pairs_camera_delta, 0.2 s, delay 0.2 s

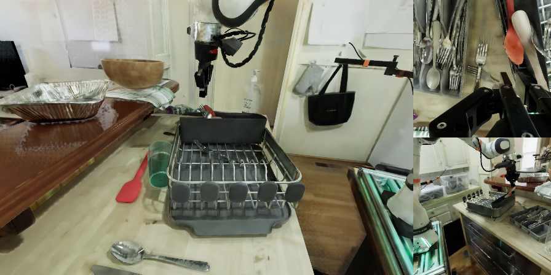R -11 -156 697, -7 82 57, -29 53 -80, 16. Camera 397, 3 -90 -44

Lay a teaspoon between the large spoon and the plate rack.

position x=+6 y=-22 z=+53 rotation rx=+0.3 ry=-1.7 rz=+3.3 grip=+1
